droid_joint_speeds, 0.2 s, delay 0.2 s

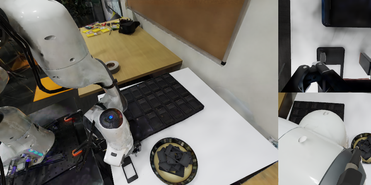R joints -28 35 -1 -145 38 180 28, 324 -244 21, -1 0 -100, 99 -10 -1, 63. Camera 304 -496 696, 31 63 -71, 85 -52 -10

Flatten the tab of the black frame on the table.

[-0.02, 0.05, 0.05, 0.01, 0.02, 0.05, 0.00, 0.28]
